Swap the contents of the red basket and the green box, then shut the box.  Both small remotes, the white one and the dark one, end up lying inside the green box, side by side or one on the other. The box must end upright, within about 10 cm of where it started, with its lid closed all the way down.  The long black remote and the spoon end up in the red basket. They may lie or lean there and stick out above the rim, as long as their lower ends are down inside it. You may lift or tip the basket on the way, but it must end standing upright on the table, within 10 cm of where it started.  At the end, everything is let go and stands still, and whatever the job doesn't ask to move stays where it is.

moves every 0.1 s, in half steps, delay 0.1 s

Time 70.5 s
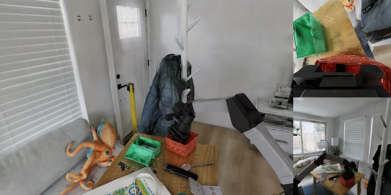C521 R531654442456590506565527571043

R489520515508498505500
R491522513508498505500
R493520512508498505500
R501522514516498495500
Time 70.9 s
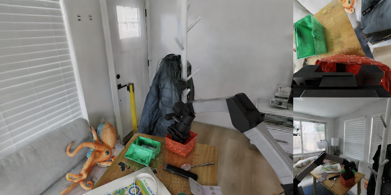C521 R530654442455589507565527571043

R509524517523498487500
R515524521531498480500
R520526527538498474500
R520524527533500478500
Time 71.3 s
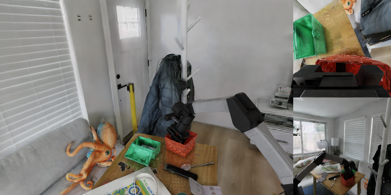C521 R530654442458590513565520573042

R520524525525500480500
R519526523519500485500
R521526523515500487500
R519526523515500487483
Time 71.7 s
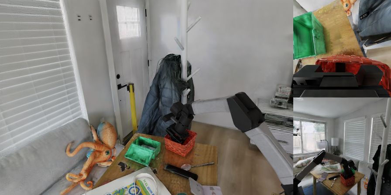C521 R530654443461590517565514575042

R519526521515502489483
R517526515511502489490
R519524515509502491492
R519524515509502489492
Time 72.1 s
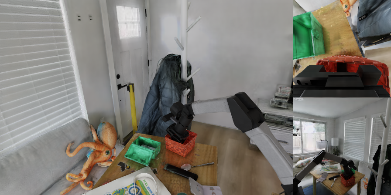C521 R530654443461590519565512575034

R519524515507502490492
R519524515507502492490
R519524515509502491490
R519524515507502492490
R519524515507502492490
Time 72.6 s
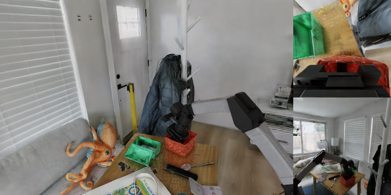C521 R530654443461590519565512575033

R519524515507502490490
R519524515507502490490
R519524515507502490490
R519524515507502490490
R527492512507502490490
R533460510507502490490
R535432510507502490490
R535406508507502492490
R524390507508502496490
R516384505508502500490
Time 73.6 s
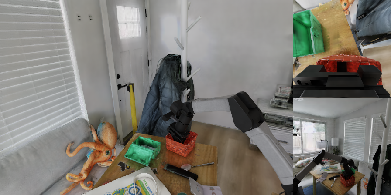C521 R532650444466592519564508576033

R516382503506502502490
R518382499
R508350504514504505490
R502324508525504511490
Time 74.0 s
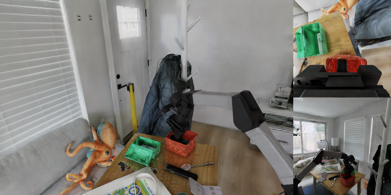C521 R532639445465591521564507576033

R466354498529500516490
R435402484527496520490
R397458462523488521490
R365488458524484527490
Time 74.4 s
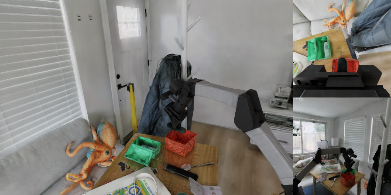C521 R524624445458586531561502579033

R354484465524482533490
R350466479526484538490
R362468510526492538490
R375496528522496535490
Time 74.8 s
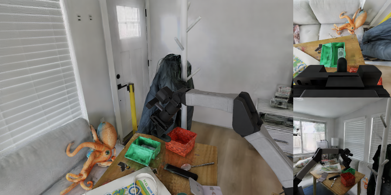C521 R502626435445578531550500587033

R404528542516502527490
R428546542511504521490
R456524537509506519490
R472496530511506521490
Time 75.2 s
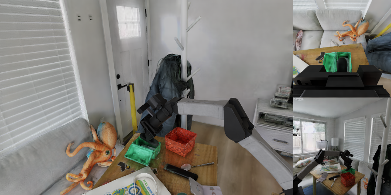C521 R491635439439572534548500588033

R484480525509506517490
R489472519507504516490
R489456519507504516490
R491458517507504514490
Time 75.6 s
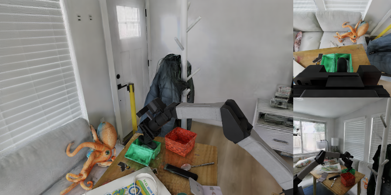C521 R489637440437569535549500587033

R496464508505504510490
R498470504502502506490
R502474500
R504474500
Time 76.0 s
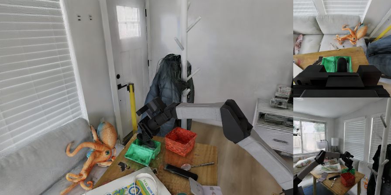C521 R488636441435567537550500587033

R504476500
R504480500
R504490500
R504502500
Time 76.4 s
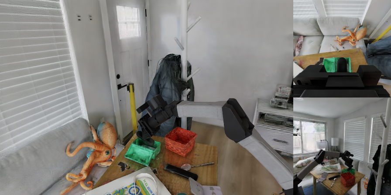C521 R487632441434565538550500587033

R504512500
R504514500
R504514500
R504512500
R504512500
R504512500
R504512500
R502512500
R502510502
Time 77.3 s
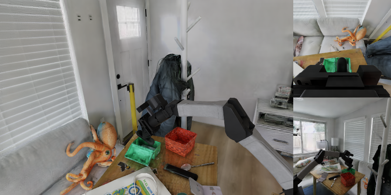C521 R488632441434565538550500587033

R502510502
R500508502
R498506502
R498506500
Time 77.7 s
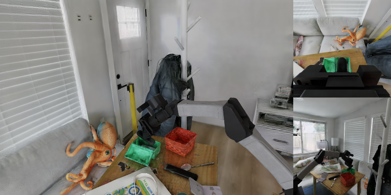C521 R488632441434565538550500587033

R498506500
R496506500
R496504500
R500520508502504498490
R503536516502508496490
R503554518500508492490
R501568520497506490490
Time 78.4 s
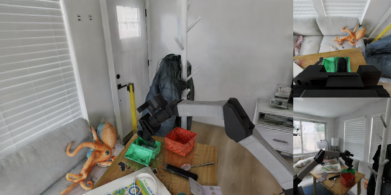C521 R489633441435566538551499586033

R499568516498504492490
R501556512500504494490
R503536510
R501530510
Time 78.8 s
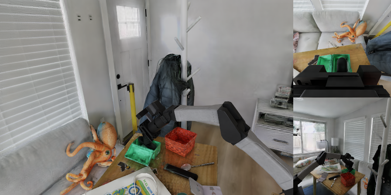C521 R489642442439570538552499586033

R498528508
R500528506
R498522508
R498522506
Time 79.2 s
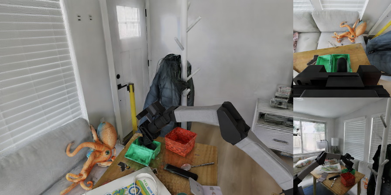C521 R489643443439570538552499585033

R498520506
R498520506
R500518506
R500516504
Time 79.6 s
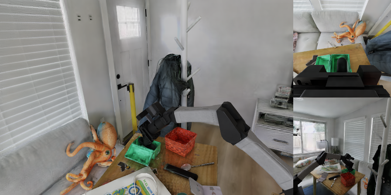C521 R489644443439569539552498585033

R500512502
R500508500
R502504500
hold
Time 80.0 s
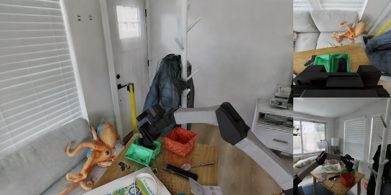C521 R489645443439569539553498585033

hold
hold
R500500500498500500514
R500500500498500500509
R500500500498500500507
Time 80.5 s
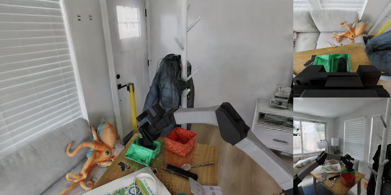C521 R489645443439569539553498585040

R502500498498500500495
hold
hold
hold
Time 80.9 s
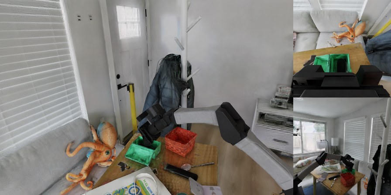C521 R489645444439569540553498585040

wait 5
R498424498504498508486
R498348498511498515486
R505318492509496515494
R509298487511494519506
R554324467503486510500
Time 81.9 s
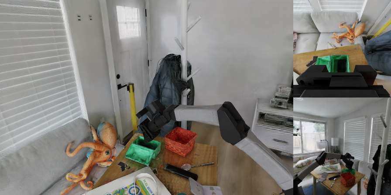C521 R489638444439568540553498585027

R597362444494478496500
R634398428494470492500
R651426419495464490500
R651448415498458494500
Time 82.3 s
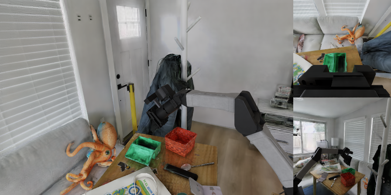C521 R506621437437571532547501588025

R637446421504454502500
R630460426506446508500
R630472430509438511500
R628488436511432515500
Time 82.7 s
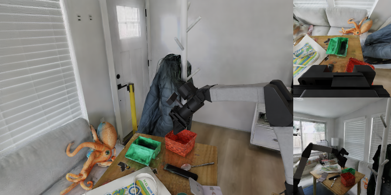C521 R528620428435573519533504594025

R628502436511428517500
R618510433509428517500
R610510429509428517500
R580520435509438517500
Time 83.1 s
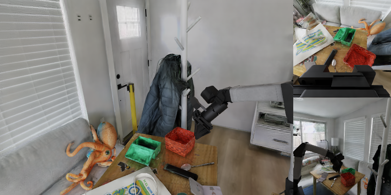C521 R553626422429570498504506600025

R556532438511450515500
R531550448511464513500
R516560461511476511500
R501530482515484513500
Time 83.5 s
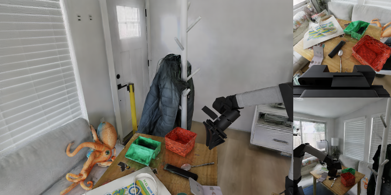C521 R563638412428568483487511599025

R492500506519490513500
R487478521521492515500
R487474519519494513500
R489476515517494511500
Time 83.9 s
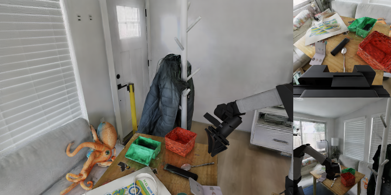C521 R563641411428567482484509598025

R489476513515496509500
R491478509513496509500
R494480506510498505500
R496486502506498504500
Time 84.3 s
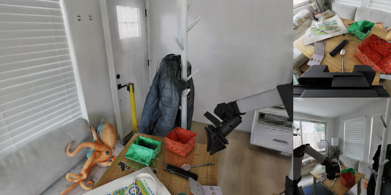C521 R562639413425565485482503598025

R500494498
hold
R502504496
R502504496
